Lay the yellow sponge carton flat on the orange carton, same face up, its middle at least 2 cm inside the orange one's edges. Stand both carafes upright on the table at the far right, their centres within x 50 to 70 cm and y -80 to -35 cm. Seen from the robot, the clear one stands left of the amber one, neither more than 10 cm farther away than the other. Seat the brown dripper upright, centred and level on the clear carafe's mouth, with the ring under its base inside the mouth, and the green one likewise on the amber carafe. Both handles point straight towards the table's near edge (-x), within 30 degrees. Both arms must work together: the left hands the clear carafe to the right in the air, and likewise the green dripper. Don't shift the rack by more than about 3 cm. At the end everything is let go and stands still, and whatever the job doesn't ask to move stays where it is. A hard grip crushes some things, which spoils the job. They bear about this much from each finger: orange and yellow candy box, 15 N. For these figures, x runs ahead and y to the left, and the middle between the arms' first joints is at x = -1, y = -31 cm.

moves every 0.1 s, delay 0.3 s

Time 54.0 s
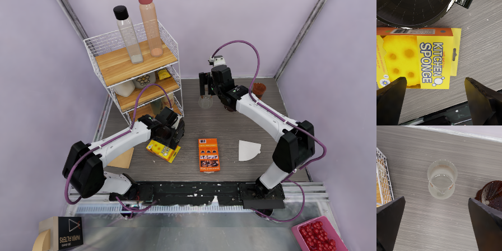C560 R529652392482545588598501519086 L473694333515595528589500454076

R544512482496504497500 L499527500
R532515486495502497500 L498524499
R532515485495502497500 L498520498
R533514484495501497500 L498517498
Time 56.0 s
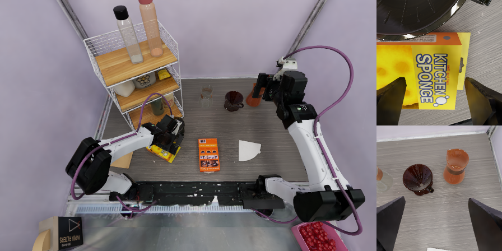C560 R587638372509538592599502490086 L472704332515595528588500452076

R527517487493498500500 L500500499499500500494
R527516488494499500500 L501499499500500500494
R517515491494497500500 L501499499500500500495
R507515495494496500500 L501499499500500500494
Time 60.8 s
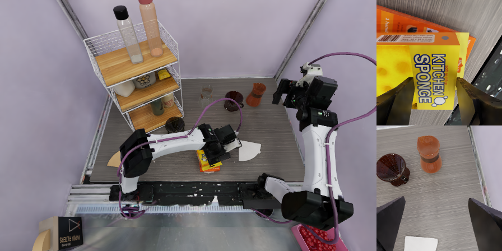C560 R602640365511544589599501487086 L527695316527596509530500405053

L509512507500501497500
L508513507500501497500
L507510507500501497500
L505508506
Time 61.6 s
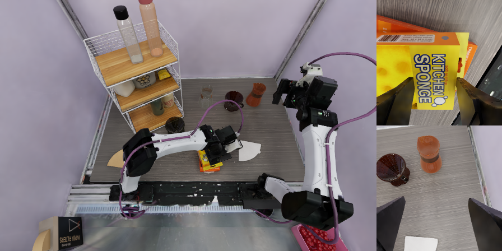C560 R602640365511544589599501487086 L529697317529595509528500404053

L502504503
L501502501
hold
hold
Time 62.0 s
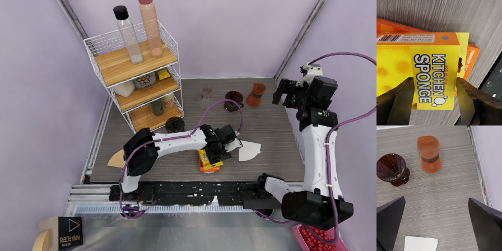C560 R602640365511544589599501487086 L529699318530595508528500404053

hold
hold
R498505503500498500495 L500500499500500500515
R496509506500495500495 L500499499500500500515
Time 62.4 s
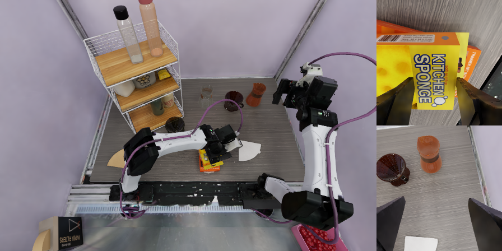C560 R602640365511544589599501487086 L529699318530595509528500404053

R490521512500489500494 L500499499500500500512
R484531519500484499494
R485526518501485499495
R483526521502482499494 L499495500
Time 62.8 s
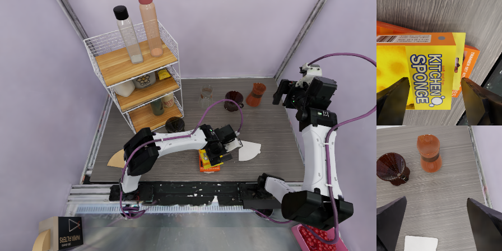C560 R602641365510544589599502488082 L530699318531595508528499404067

R482524523503480499494 L499490500
R482522523504480499495 L499488500
R480528524503479499494 L499474500
R478530524503477499494 L499460501
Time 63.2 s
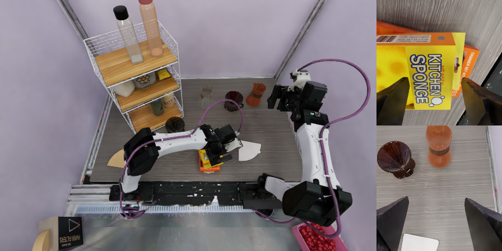C560 R599651368499547588600502500075 L530699318531595508528499404067

R479524522504479499494 L500455501
R477527523504478499494 L493452503502498497500
R475528523504476499494 L483452504503496497500
R476525521505478499494 L480454504504496496500
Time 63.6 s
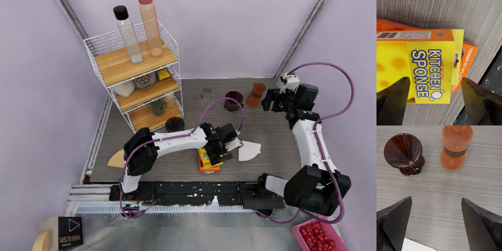C560 R594663375482548586598503518067 L530693318530595508528499404067

R474527521504477499494 L472454509506493492500
R474527519504477500494 L464460513507490490500
R473525520504477500494 L459468514508489490500
R475525519504478500494 L461469518509487488500
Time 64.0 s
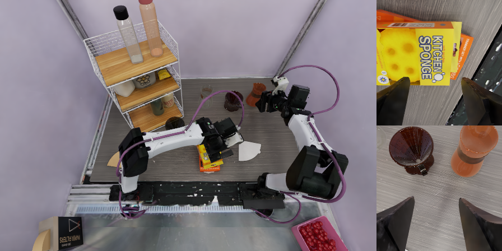C560 R591671380470549582595503532060 L528685319532594509529499404067

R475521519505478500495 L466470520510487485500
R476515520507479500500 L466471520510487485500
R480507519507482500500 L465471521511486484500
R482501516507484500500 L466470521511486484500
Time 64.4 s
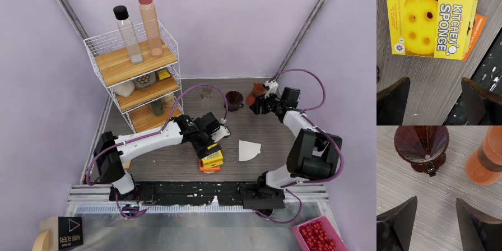C560 R586683384457551575588505547053 L514678321538591517537502407067

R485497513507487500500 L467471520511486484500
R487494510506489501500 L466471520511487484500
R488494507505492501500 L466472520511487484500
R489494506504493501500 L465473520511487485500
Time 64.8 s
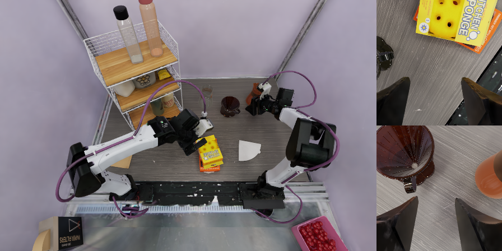C560 R583689387448550569581505558051 L501672325545584529548504412067

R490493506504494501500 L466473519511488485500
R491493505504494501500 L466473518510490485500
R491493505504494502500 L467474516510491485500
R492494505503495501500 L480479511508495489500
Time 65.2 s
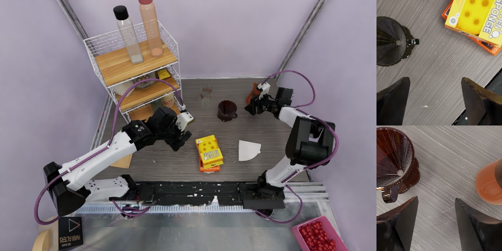C560 R582689388446549568579503561051 L486666331550574545563505423067

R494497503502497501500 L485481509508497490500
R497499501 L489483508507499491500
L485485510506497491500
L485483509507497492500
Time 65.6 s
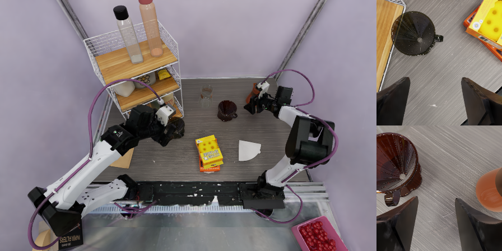C560 R580687390442547567577502564051 L476661335552565556571503430067

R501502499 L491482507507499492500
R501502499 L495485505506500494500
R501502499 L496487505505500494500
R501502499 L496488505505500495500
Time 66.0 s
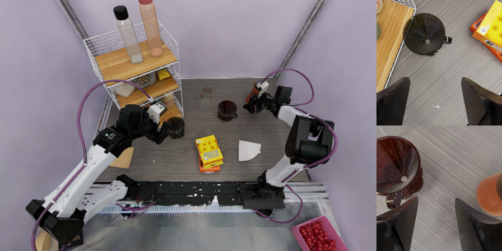C560 R579687390442546567576502565051 L470659337552560561575501434067

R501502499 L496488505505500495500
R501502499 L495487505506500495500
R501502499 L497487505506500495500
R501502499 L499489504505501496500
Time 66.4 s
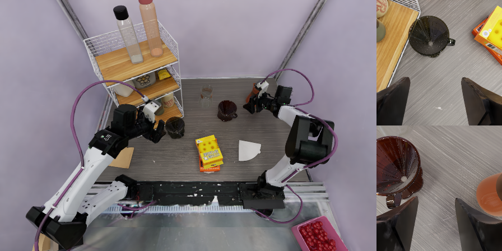C560 R579687390442546567576502565051 L467657338552558563577499436067

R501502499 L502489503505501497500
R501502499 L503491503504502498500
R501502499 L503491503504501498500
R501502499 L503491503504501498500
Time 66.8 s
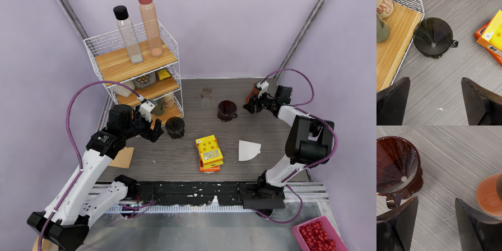C560 R579687390442546567576502565051 L466657339553556564578499437067

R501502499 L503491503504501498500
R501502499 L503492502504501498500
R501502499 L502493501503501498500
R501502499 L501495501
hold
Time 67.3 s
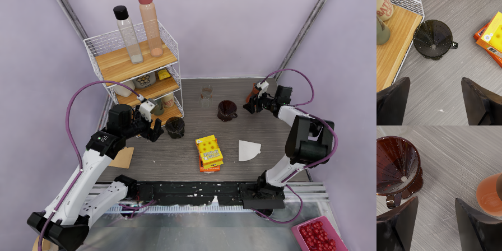C560 R579687390442546567576502565051 L466655339554554565577499437067

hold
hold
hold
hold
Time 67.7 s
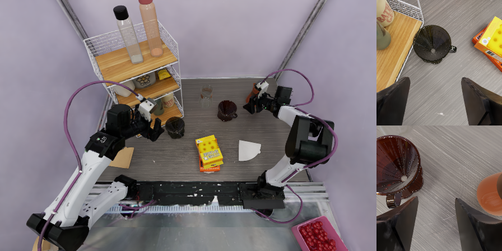C560 R579687389442546567576502565051 L467654339555552565577499436067

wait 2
R497500496500499500500
R495500492
R488499481500496500500
R483495475501495500500
R482489478503494500500
R481486481504493499500
R482488483504493500500
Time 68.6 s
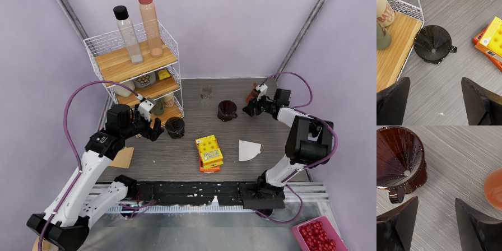C560 R578691385441549565576505565051 L467654339555552566577500436067

R482493482502493500500
R483493483502493501500
R485491487502494501500
R486491488502494501500
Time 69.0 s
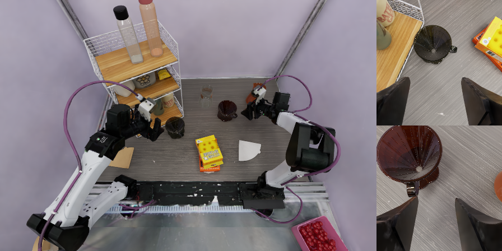C560 R575690379440548564574503567051 L467654339555552566577500436067

R486492488502494501500
R486492488502494501500
R485493487502494501500
R486493489502494502500
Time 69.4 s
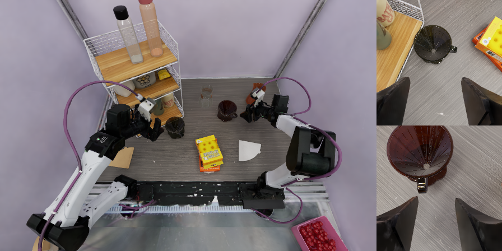C560 R573689377439548563573502568051 L467654339555552566577500436067

R488492491502495502500
R491492495502495502500
R491491496502495501500
R491491497502495501500
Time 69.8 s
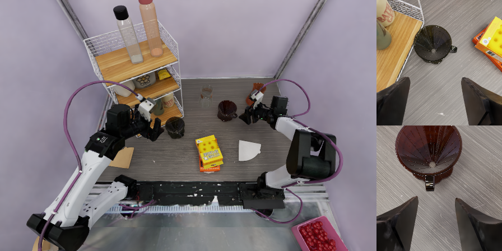C560 R571690374438548562572502569051 L467654339555552566577500436067

R492491497502495501500
R492491497502496501500
R495493499501497501500
R497495500
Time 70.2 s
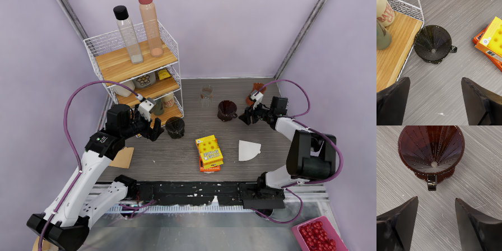C560 R571690374437548561571502571051 L467654339555552566577500436067

R499498501
R501498502
R501497504
R501497504
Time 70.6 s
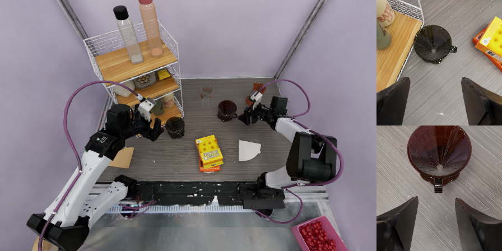C560 R569688373435547560569503573051 L467654339555552566577500436067

R501499503
hold
R501502500
R501502500
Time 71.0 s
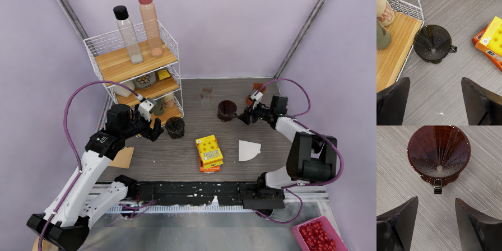C560 R569687373435546560569502573051 L467654339555552566577499436067

R501502500
hold
R501502500
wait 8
R498505502
R495510504500502500500
R489522508
R484532511500503500500
R483538512500504500500
R487535513500505500500
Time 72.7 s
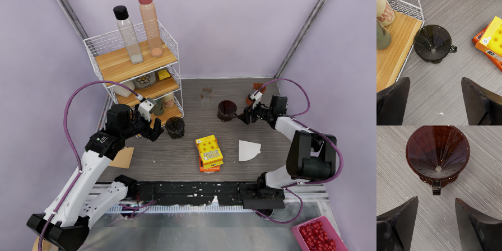C560 R568689375435546560568501573051 L467654339555552566577499436067

R493521513502505499500
R497510512503505499500
R500503507503504499500
R500501503502503500500
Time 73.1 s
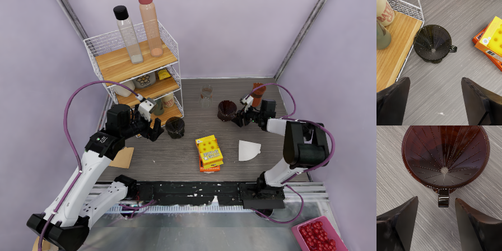C560 R562701377434548559568504573051 L467654339555552566577499436067

R501503500
R500504498
R500505497
R500506496498502500500
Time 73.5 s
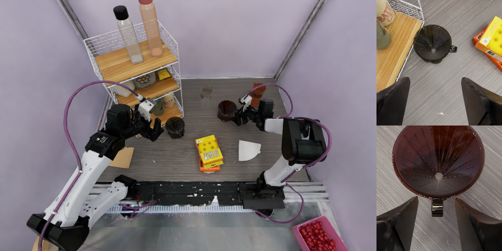C560 R562700379436546561569501572051 L467654339555552566577499436067

R500505497
R500503499
R500501500500501500460
R500501500500501500460
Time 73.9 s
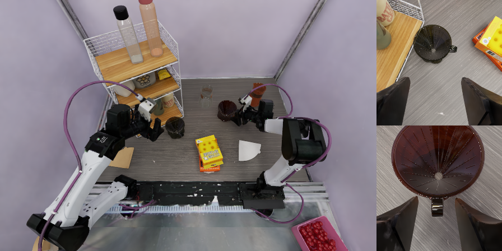C560 R562701379436546562570502571051 L467654339555552566577499436067

R500500500500500500460
R500500500500500500487
R500500500500500500488
R500500500500500500488
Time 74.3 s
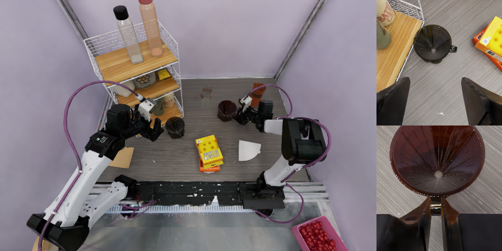C560 R562702379437546562571502571013 L467654339555552566577499436067

hold
R500495500 L501502500501502501482
R500490500 L501505501501504502482
R498475499500501500490 L502511502503509504487
R497461498500502500490 L504518503505514506500
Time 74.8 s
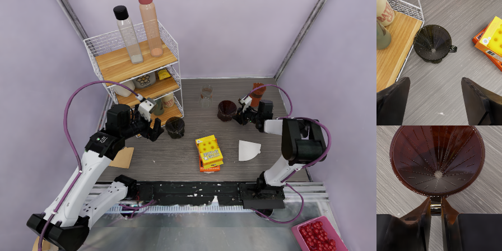C560 R562702379437546562571502570013 L467654339555552566577500436065

R492448497500506500490 L506522503506518507500
R489438501503509500490 L508527503506520508500
R488439502503512500490 L509526503506519507500
R488443500502515500490 L509523503506519506500
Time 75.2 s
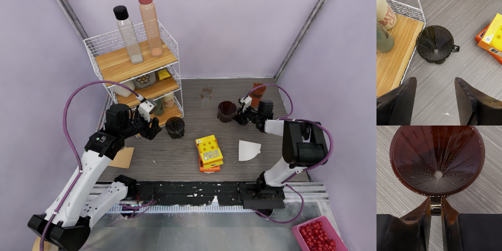C560 R562697377438548562572504569013 L466655340557552564572506430049

R489447499501518501490 L508522502507519506500
R489446498501520501490 L508522502507518506500
R494454501502517501490 L507518500505515504500
R495451502502518500490 L507518499505515504500
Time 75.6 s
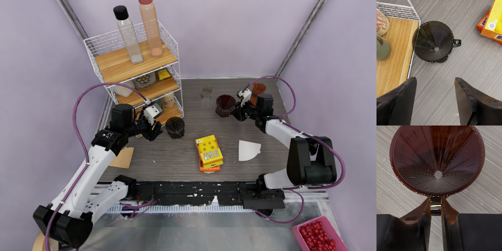C560 R555683375445548568578502562013 L467662342562555556559513421049

R495450501503519500490 L507519500505515504500
R491445499503521500490 L507523500505517505500
R494449499504517501490 L506521499503514504500
R496447501504519501490 L506522498503515504500
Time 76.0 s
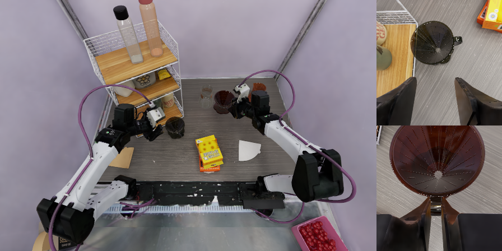C560 R551674373455550574586502551013 L468666343566555551548521415049

R497448502504521501490 L506522498504516504500
R493446500504522500490 L507524498505517504500
R486450511504522501490 L508528498505520506500
R485460523503524500490 L508530498506522507500
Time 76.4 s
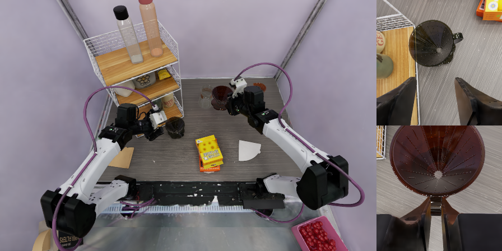C560 R546663372466550579592501539013 L469670344569557545537527411049

R493475525502521500490 L507524497505519505500
R494489529502518499490 L506522496505518504500
R495492531503516500490 L506520495505517504500
R490488540505515501490 L507522495504518504500
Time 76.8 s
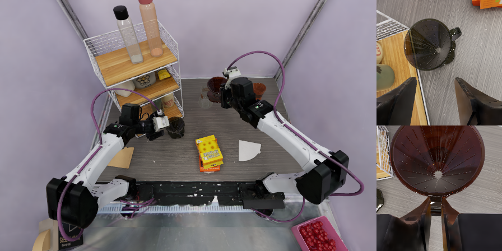C560 R536652376477549584597501526013 L470677346571561536519533407049

R490484534506512502490 L506520494502514503500
R490483530506510502490 L506518493502513502500
R492480527507509503490 L506513493502512502500
R491477529508509503490 L506514492501512501500
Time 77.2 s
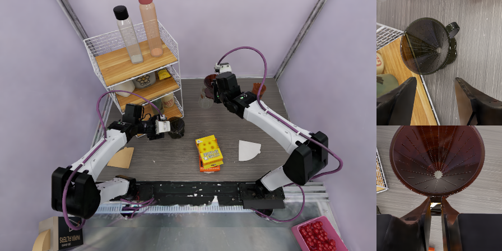C560 R532657384488552584599499515013 L470681347571563530505538408049

R492481526507508502490 L506514492500511501500
R494483522506508502490 L506512492499510500500
R496481518506507502490 L505509491499508500500
R498479515506506502490 L505508491498507499500
